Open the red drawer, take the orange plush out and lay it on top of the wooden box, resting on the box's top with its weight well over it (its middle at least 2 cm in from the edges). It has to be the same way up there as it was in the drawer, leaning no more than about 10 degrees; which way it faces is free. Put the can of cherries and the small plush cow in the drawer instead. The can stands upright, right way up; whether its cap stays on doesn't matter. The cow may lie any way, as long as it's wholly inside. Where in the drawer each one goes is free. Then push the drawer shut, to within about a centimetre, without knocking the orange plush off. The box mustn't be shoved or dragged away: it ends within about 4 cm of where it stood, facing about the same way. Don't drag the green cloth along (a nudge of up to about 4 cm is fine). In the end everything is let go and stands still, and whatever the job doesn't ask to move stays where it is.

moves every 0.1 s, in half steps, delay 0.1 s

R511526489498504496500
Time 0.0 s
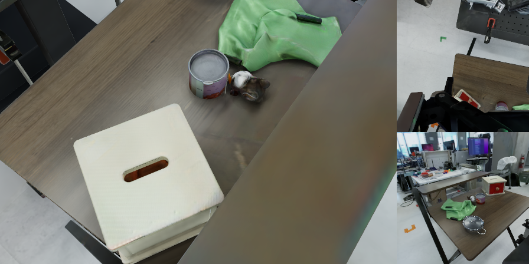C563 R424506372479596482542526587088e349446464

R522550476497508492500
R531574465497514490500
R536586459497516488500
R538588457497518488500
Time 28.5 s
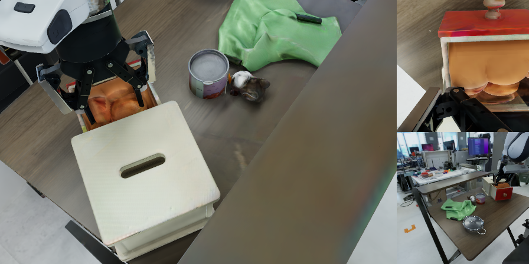C563 R472621319510597478592499539064e409480395

R506502499
R504502496
R503502494
R501502494
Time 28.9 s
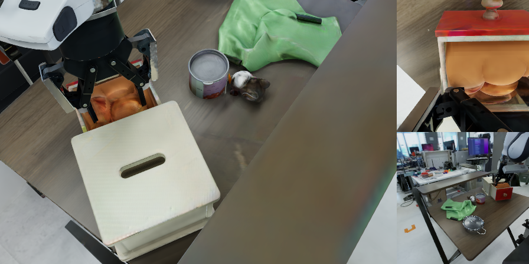C563 R473620320510597478591500540064e409480395

R500504496
R500506498
R500506500
R502506500
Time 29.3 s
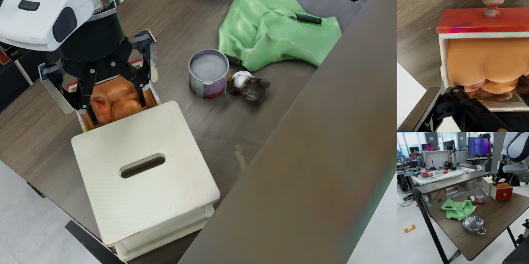C563 R472620319509597478592500540064e409480395

R502506500
R502504500
hold
hold
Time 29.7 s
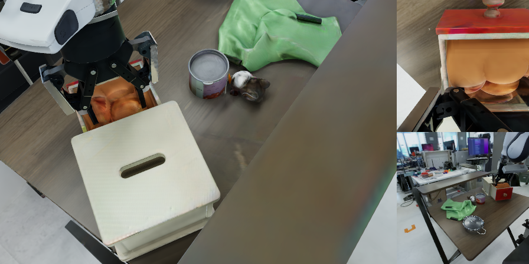C563 R472621319509597478592500540064e410481395

hold
hold
R500500500500500500460
R500500500500500500460
R500500500500500500460
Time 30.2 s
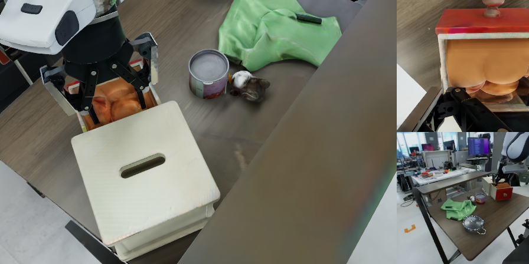C563 R473621319509597478592500540058e410481395

R500500502500500500460
R500500502500500500460
R500500502500500500460
R500500502500500500460
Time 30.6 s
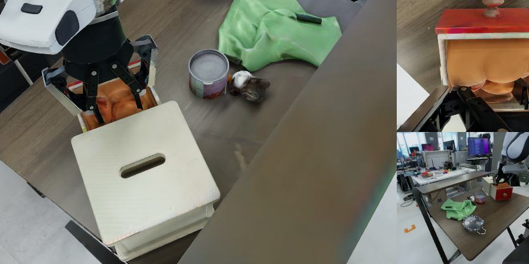C563 R473621319509597478592500540051e410481395

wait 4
R502496496508500503490
R505492492517502508490
R505492490525502510490
R507492489529500509490
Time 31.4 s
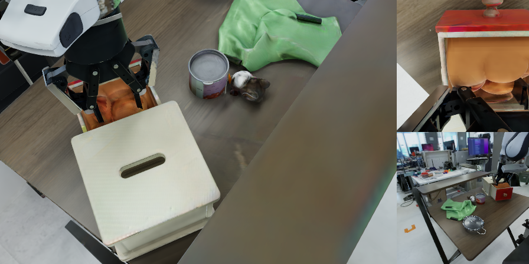C563 R472620319505598482592502540051e409481394

R507496487530498507490
R509500487532498505490
R511504489532498505490
R513506491532496505490
